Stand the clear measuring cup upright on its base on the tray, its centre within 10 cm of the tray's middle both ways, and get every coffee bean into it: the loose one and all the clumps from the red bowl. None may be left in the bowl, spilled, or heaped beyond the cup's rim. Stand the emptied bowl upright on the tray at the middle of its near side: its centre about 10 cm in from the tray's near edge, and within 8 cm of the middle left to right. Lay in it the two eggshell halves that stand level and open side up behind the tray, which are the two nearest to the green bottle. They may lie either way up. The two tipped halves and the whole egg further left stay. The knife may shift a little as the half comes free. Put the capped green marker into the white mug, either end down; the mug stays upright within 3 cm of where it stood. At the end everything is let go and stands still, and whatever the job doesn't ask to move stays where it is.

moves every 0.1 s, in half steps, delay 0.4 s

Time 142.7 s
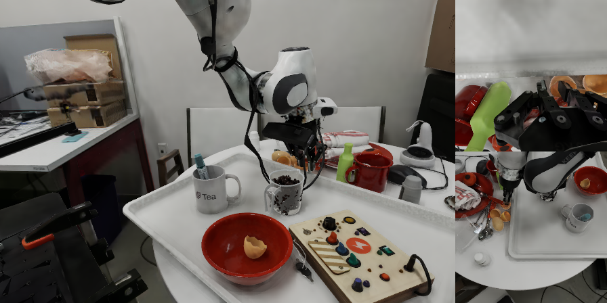C523 R555588427515598513433500575024e469465351

hold
hold
R499498498499502503476
R499498498499502503476
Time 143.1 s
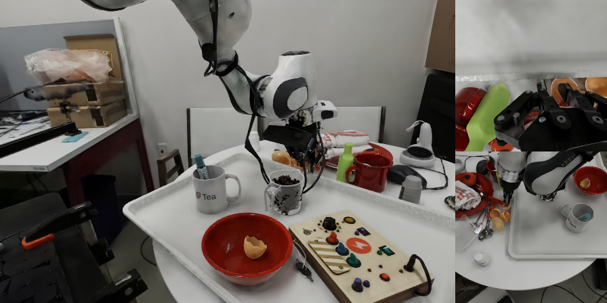C523 R555589427515598513433500575024e469467351

R499498498499502503479
R497498499499502503488
R493504494499502503494
R493504494499502503494
R506504484499502503494
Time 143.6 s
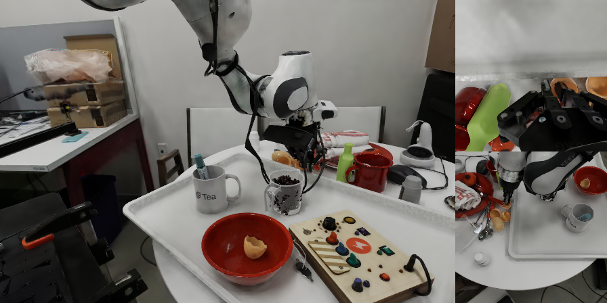C523 R556588427516598514433500575007e469467351

R517502474
R529502464
R538502458
R530488461
R520476468
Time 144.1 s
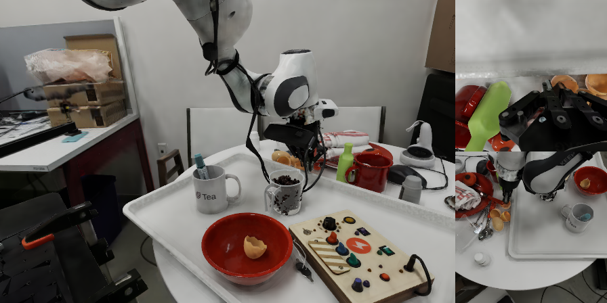C523 R556588427515598514434500575007e470467350

R496440473506496493494
R475404474511494486494
R465366477513494485494
R457340474510494489494
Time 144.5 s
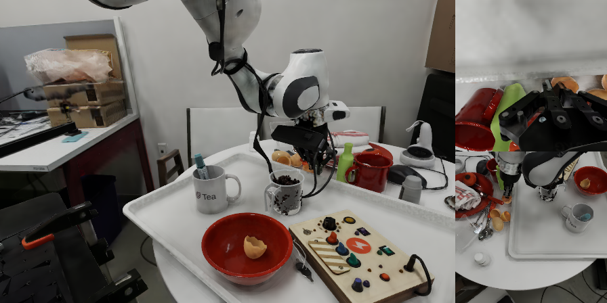C523 R561588420515598513436500577007e472465348

R459368473506496493494
R464382475503496496494
R470396479
R474428483
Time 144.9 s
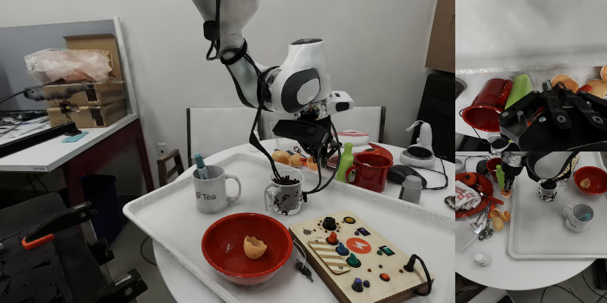C523 R562577419521596518435500576007e471454346

R479454488
R481474489
R485484492
R488486494
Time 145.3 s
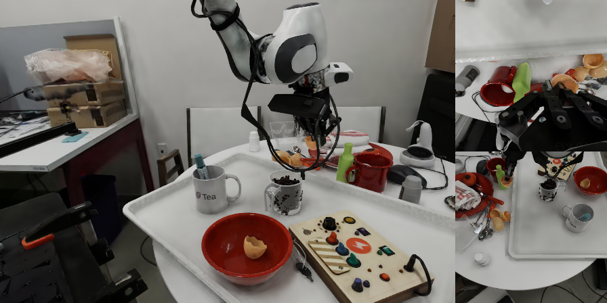C523 R560562417522596520435499576007e468441343

R491484495
R495482498
R497484499
R499490498
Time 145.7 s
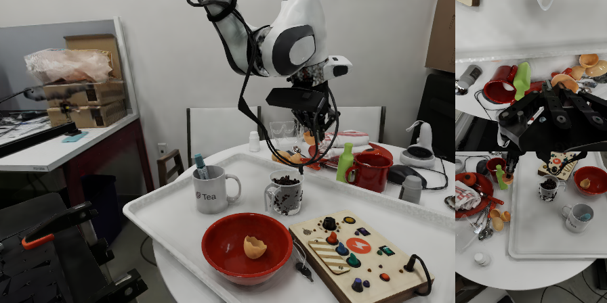C523 R558561416521596519435499576007e467437343

hold
R504502498
R504504498
R504504500
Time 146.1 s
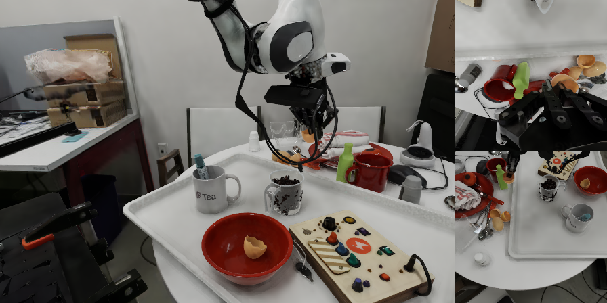C523 R557558416522596520434500575007e466435342

R504504503
R504504503
R502504504
R504504503
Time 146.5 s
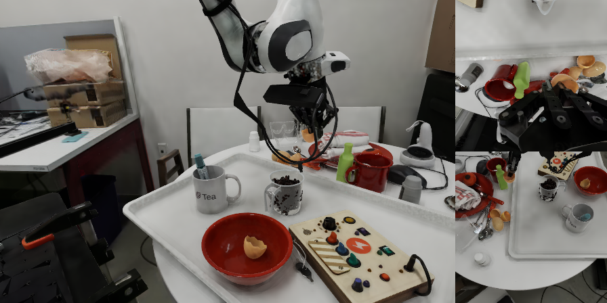C523 R557558416522596520434500575007e466435342

R504504503
R504504503
R485506478498500501494
R468508455495500504494
R464508453495500504494
R450500437494500507494
R442492428494500510494
R434490416493500512494
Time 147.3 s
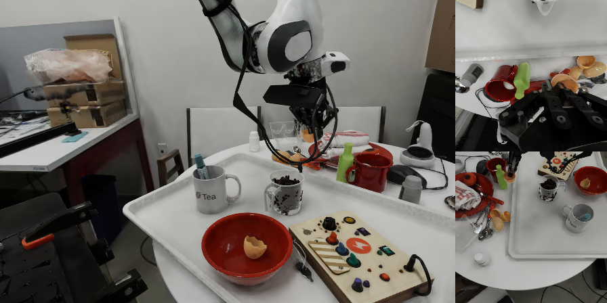C523 R556559414522596519434500575007e466434342

R446486433495500509494
R444484429495500509494
R438486425494500510494
R431488415493500512494
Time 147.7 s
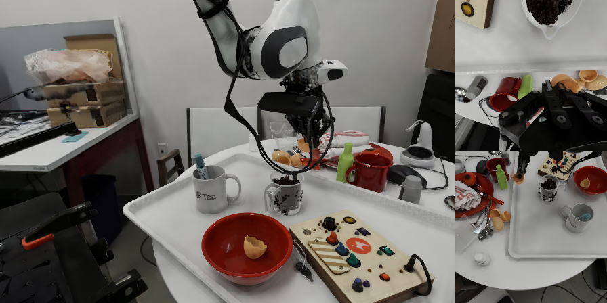C523 R550562406519597515434501575007e465431340

R444486433495500509494
R443484432495498509494
R439484427494498510494
R433486419494498510494
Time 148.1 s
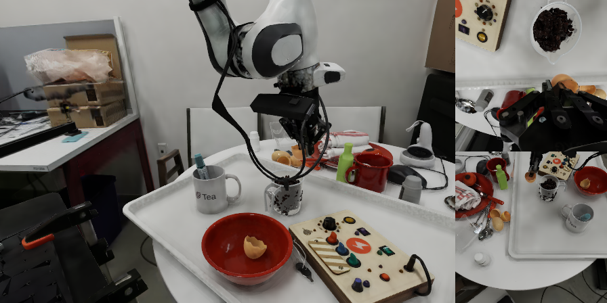C523 R544563396515598512434501575007e463425337

R443484436495500509494
R442484434495500509494
R441482431494500510494
R436484420494498510494
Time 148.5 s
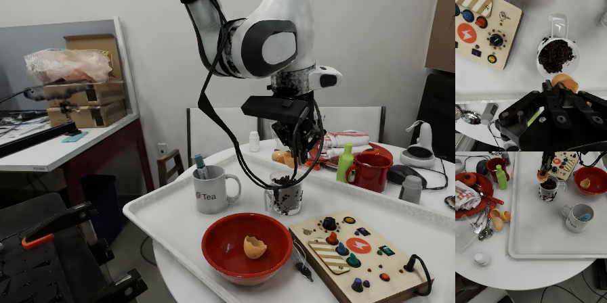C523 R537563386511599508434501575007e461420334

R447484434495498509494
R444484433495498509494
R443484430494498510494
R434484421492498511494
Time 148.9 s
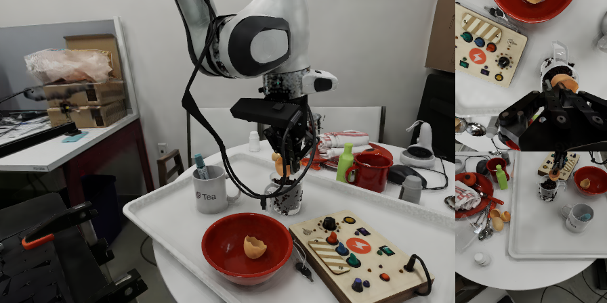C523 R530564377507600505435501576007e459416331

R446484437494498510494
R444484433494498510494
R443486430494498510494
R436490420492498511494
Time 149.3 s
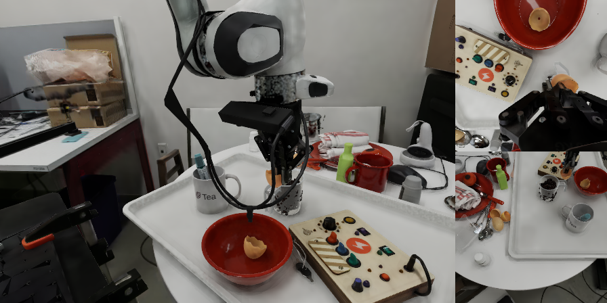C523 R523564367503600502435500576007e457412328

R450488437494498510494
R450490435494498510494
R448494432492498511494
R441498422490496511494
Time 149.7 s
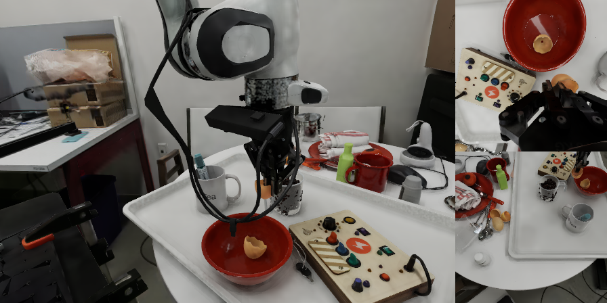C523 R516565358499600499435500576007e455409325

R439512418490496511494
R441524422492496511494
R451526433494496510494
R470540455495496504494
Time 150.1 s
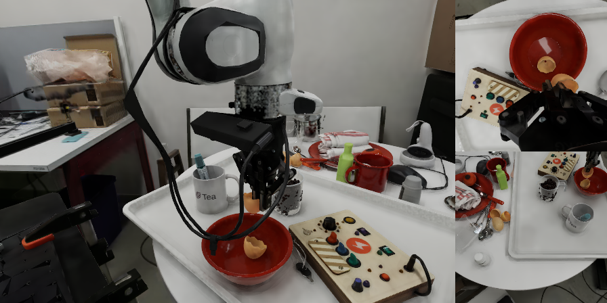C523 R510566348494600495435500576007e455408323

R485548474
R494554487
R497552493
R502548499
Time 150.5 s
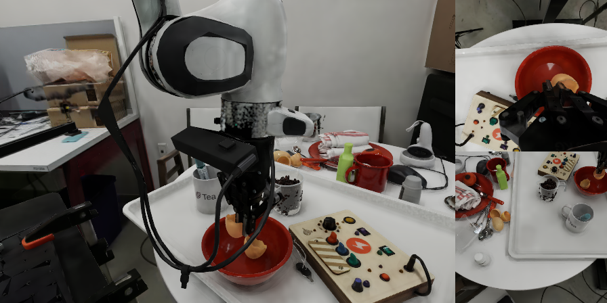C523 R502571338489599492435499576007e456408322

R504540505
R509534509
R508528512
R508526512
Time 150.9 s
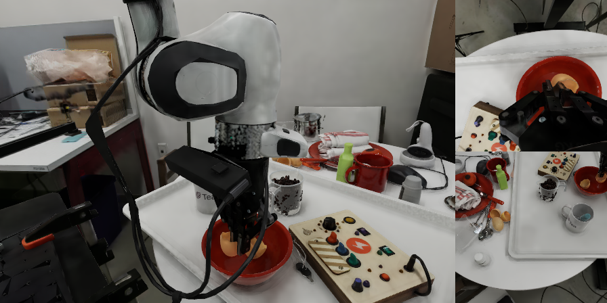C523 R500577335490599490435501576007e459412324

R507526510
R505526511
R505522511
R506516513
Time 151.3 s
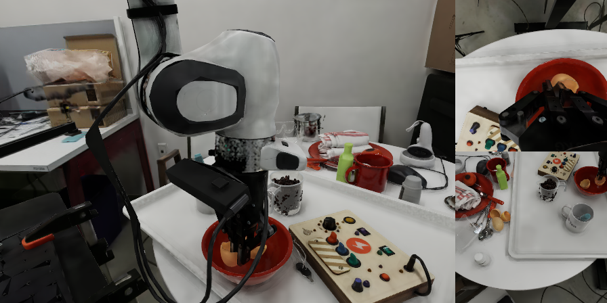C523 R500581335490599490435501576007e462415325

R506510513
R506508513
R504506514
R503506512
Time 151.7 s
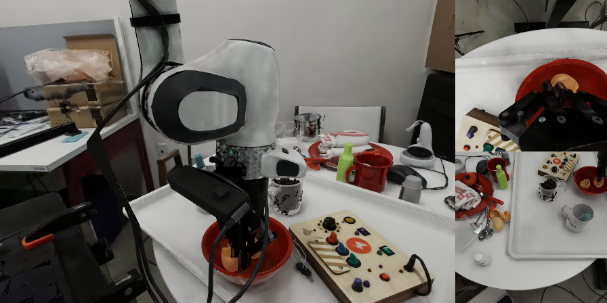C523 R500584334490599489435501576007e463417326

R504504509
R503504505
hold
hold
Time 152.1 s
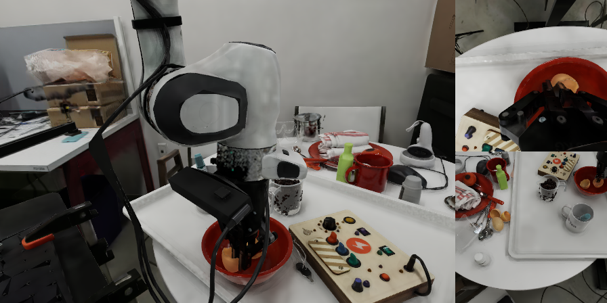C523 R500584336490599490435501576007e464417326

hold
hold
hold
hold
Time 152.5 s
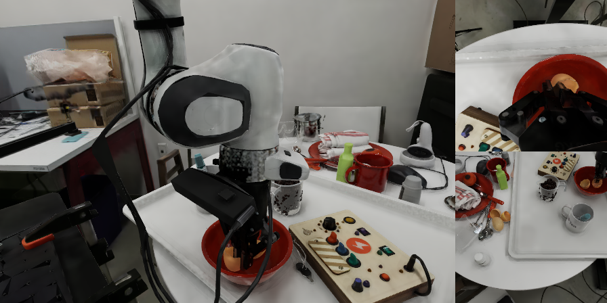C523 R501585336489599491434500575007e465418325

hold
R499498498498502501515
R499496498498502501515
R499496498498500501514
R499496498498500501506
R496470495
R493446494
